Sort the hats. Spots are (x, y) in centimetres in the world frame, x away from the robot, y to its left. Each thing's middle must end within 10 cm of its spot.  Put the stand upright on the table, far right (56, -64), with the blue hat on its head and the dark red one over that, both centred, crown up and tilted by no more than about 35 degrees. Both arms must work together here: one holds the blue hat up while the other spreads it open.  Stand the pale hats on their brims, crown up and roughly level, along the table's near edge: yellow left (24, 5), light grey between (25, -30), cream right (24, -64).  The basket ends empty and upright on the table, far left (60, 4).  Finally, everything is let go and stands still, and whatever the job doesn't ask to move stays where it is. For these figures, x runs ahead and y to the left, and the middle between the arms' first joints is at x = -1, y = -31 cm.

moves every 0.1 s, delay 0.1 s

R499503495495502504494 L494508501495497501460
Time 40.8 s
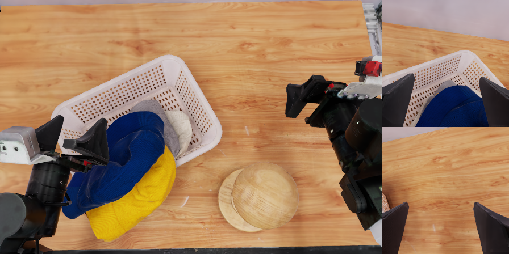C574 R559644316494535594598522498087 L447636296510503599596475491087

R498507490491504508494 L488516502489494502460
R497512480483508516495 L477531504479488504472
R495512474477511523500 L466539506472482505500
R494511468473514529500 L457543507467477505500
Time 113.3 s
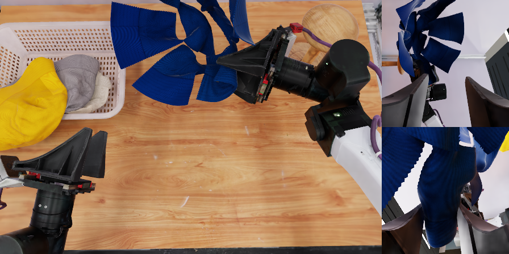C574 R512622316407503536493596472042 L459623285517489598486401491049

R516503493518504474490 L483530495484501518500
R519504491521505469490 L492524496489502513500
R522510492522506466490 L498518498492502509500
R523519493520507464490 L500513500495501507500
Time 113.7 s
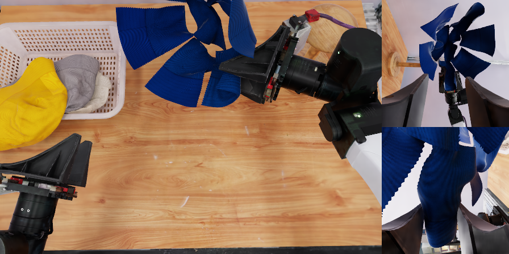C574 R514619313410514540513599494042 L453629283517504598498400505049

R524525492518507462490 L499507501497500505500
R525526493518508462490 L498503501499500504500
R526523492519508462490 L498501502500499504500
R525519491520507462490 L497500502500499503500
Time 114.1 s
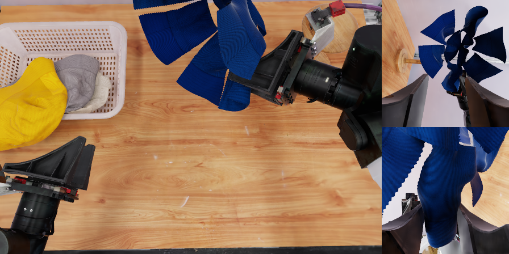C574 R520622311421531552544589514042 L453631282519508598501400508049

R523516490521506462490 L498500502
R523515491521506462490 L498500502
R524515493522506462490 L499502501
R526518493521507462490 L500502501
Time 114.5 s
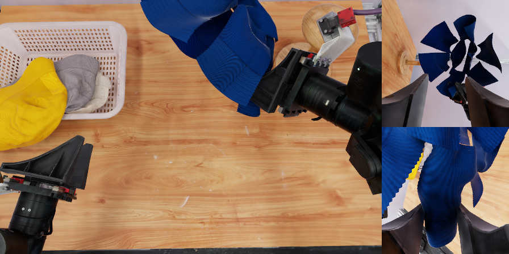C574 R525623307436540565571564531042 L453631282518508598503400508049

R527523494520508462490
R528525495519509462490
R528522497520509462490
R528516499522510462490
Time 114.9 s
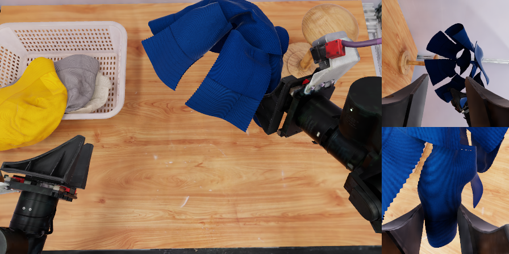C574 R529626303452542577587528540042 L453631283518509598503400508049

R528510501524510463490
R528506502525510464490
R528504503525510466490
R526501505523509470490
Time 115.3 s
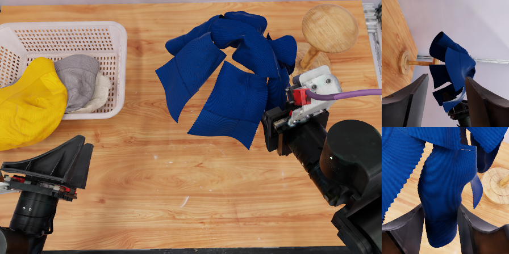C574 R535631299468536588592488538042 L453631283518509598503400508049

R523499505520509473490
R518497505516508479490
R514497504513507484490
R510499504509505490490
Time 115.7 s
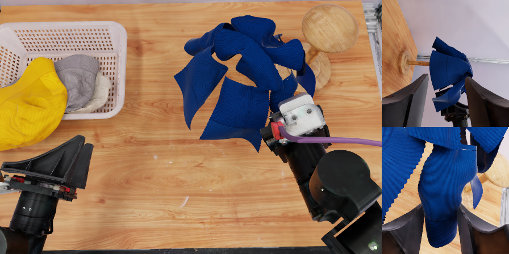C574 R540632299479525595586459529042 L453631283518509598503400508049

R507500504505504495490
R504501504502503498490
R502503503
R501505502
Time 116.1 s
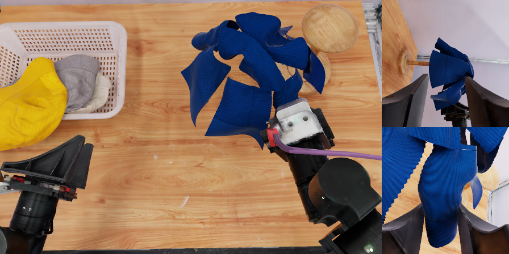C574 R541631300483520597584452525042 L453631283518509598503400508049

R501505502
R501506502
R500506502
R499507501
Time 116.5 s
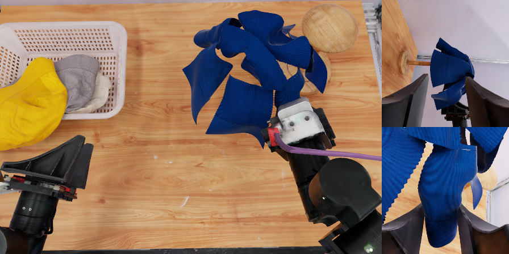C574 R542630300484519597585452523042 L453631283518509598503400508049

R499506501
R499505501
R499503500
hold
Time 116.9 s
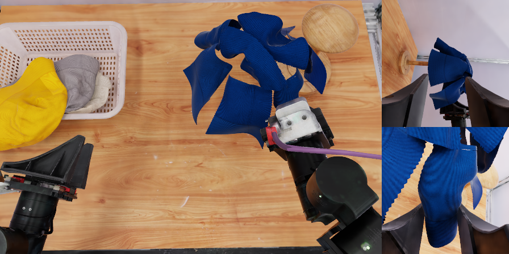C574 R542632301485520597584452523042 L453631283518509598503400508049

hold
hold
R506493504500501501490 L490505500499497500536
R512485508500503503490 L480509501498495500536
R525473517501507505490 L461519502495490501526
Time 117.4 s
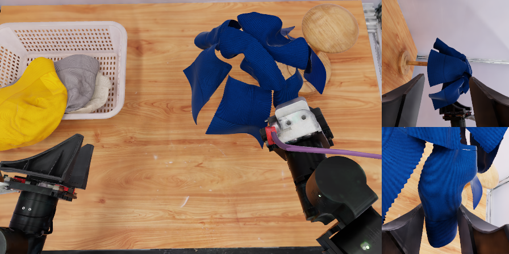C574 R542632301485520597584452523042 L452631283517509598503400508072

R535460524501510507490 L449531502492487501500
R546461532502512507490 L442545501489485501500
R551471535501513506490 L442556500487486501500
R554489537499513504490 L446563497487488501500
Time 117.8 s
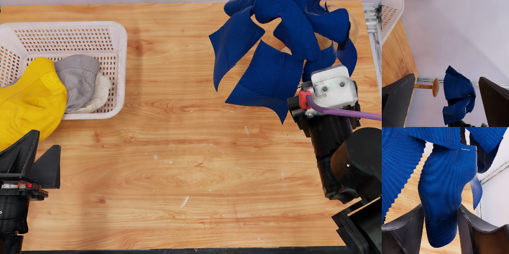C574 R554623310498517599589456509042 L433635284496511599500401511085

R554498538498512503490 L451566494489490500500
R548497536499511502490 L460567492492492501500
R544491534502510502490 L465564491496494501500
R535483529505507502490 L475554500498497502500
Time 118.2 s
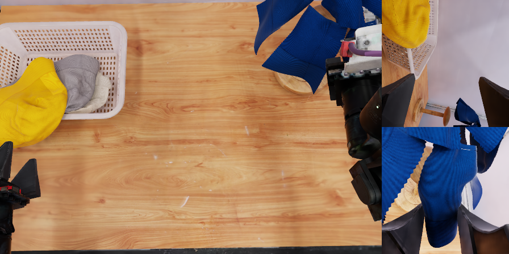C574 R573627322516523596590456496042 L413655281478524595493403523085

R529479525507506502490 L480544510499499503500
R522478520507504502490 L490533520499502504500
R518478516507503502490 L494524524500503505500
R510479511506501502490 L497509522504503507500
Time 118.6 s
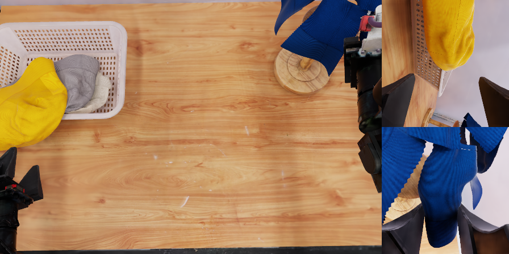C574 R582628330523523594589456489042 L406674283475535590487406532085

R505479507506500501490 L498496519507502508500
R502479505506499501490 L499488512508502508500
R502479504506499501490 L499486507507501508500
R502480504505499501490 L499489503505501506500
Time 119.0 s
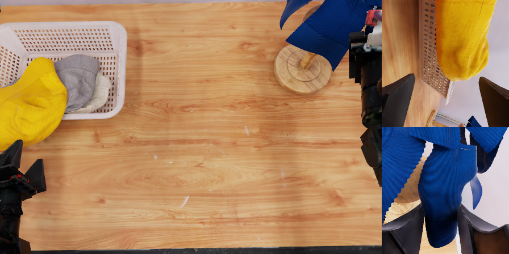C574 R584627331525523594589457487042 L405678287477535591488406533085

R501481504505499501490 L500494502503500505500
R501484503504499501490 L501496501502501505500
R501491502 L501498500502501504500
R501498501 L501500500501501503500
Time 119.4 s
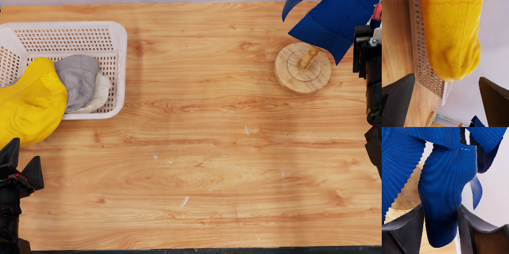C574 R584623332524519595590458486042 L405676288476531592491405529085

L501502499
L502504498
L502504498
L502504498
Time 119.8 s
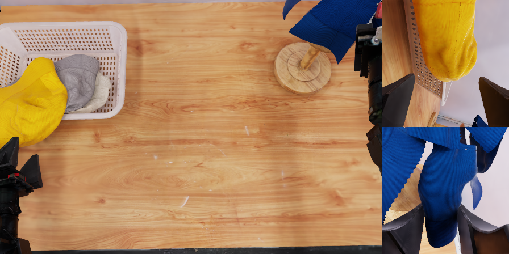C574 R584622332523518595590459486042 L405675289475529593493404528085

L501503499
L500502499
hold
hold
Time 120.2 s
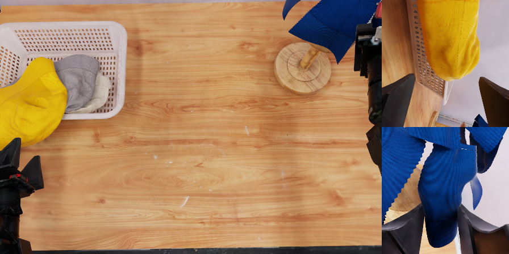C574 R584622332523518595590459486042 L405676288476529592493404529085

hold
R500513499 L497500507502499500500
R500524499 L494500513505498501500
R500542499 L492500521507498502500
R500558499 L491497525509498502500
R500560499 L491485525513499503500
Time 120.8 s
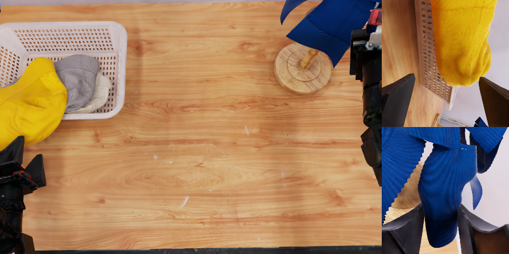C574 R584629332523520595590458486042 L405682291476533591492406532085

R500554500 L490471526516498504500
R500542501504500500490 L491469521515498503500
R500534501505500500490 L493471517512499502500
R500525501506500500490 L494477512509499501500
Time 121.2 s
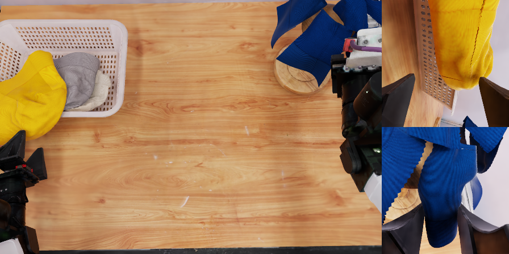C574 R584647331524523594590458488042 L403682295475527593495404526085

R500522500505500500490 L495483510506499500500
R500521499504500500490 L496486509505499500500
R500520498 L496487508505499500500
R500515498 L497488507505499500500
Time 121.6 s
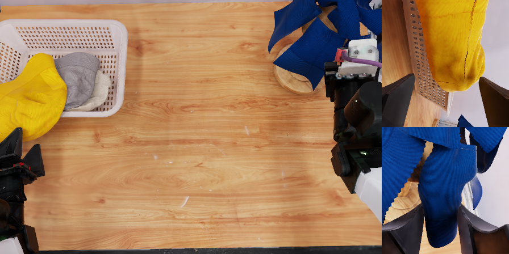C574 R584654332524520595590458487042 L402679296474523594496403523085

R500510497 L498493504503500499500
R500506497 L500498502
R500506496
R500508495 L500502500
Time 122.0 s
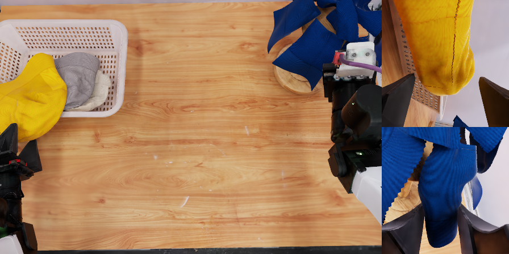C574 R584655333524518595590459486042 L402676298473519594496402519085

R500509495 L500503499
R500508495 L501502500
R500504497
hold
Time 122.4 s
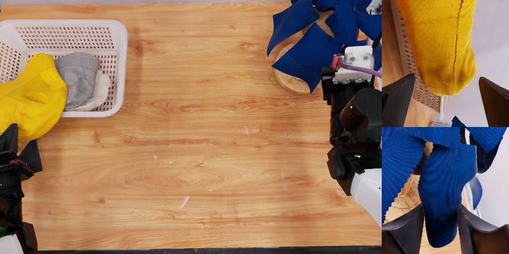C574 R584657332524519595590458486042 L402677298473520594495402519085

hold
hold
hold
hold
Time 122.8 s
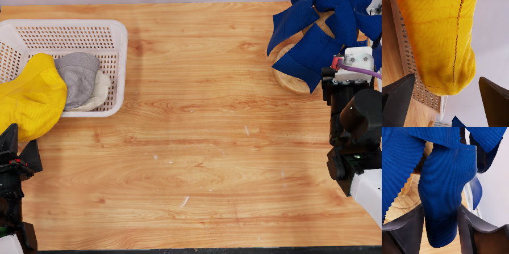C574 R584657332524519595590459486042 L402677298473520594495402519085

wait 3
R500502500 L499501503
R500505500 L499502506500502500500
R500506500 L498503508
R500507500 L499504509500504500500
R500505501 L500501505500503501500
R500505502 L500498503
